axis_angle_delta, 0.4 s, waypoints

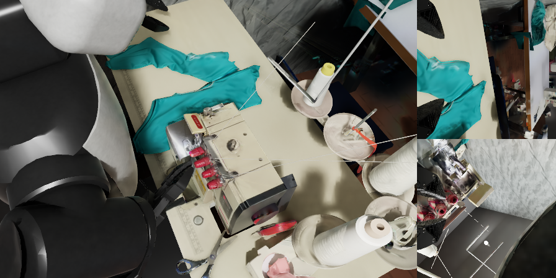R 196 -64 176, 86 17 49, -23 -71 66, 31. L 380 434 177, 75 -33 -57, -38 -93 4, 92. Camera 89 -356 834, 24 45 -86, 88 -48 0

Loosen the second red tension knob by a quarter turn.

right position: 0.2 -0.6 0.1; rotation: 0.99 0.14 -0.05 2.4; gripper: 3.2
